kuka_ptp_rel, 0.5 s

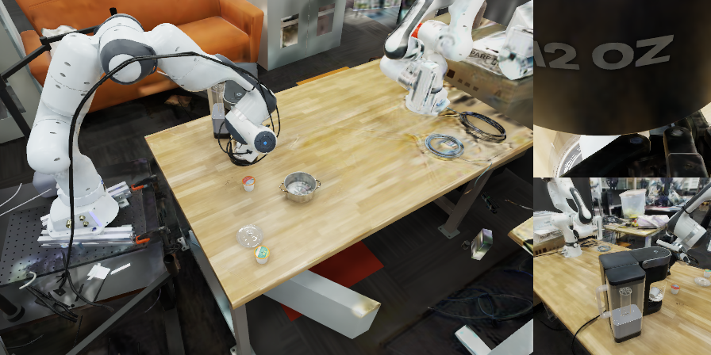R joints -4 34 1 -113 74 121 38, 603 153 139, 11 82 -56, 99 -13 1, 6. Camera 308 -910 1029, 22 66 -72, 95 -32 -1

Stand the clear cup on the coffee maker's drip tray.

PTP_REL {A1 -0.02, A2 1.12, A3 0.07, A4 0.47, A5 0.41, A6 0.25, A7 -0.66}
GRIP(0.0)
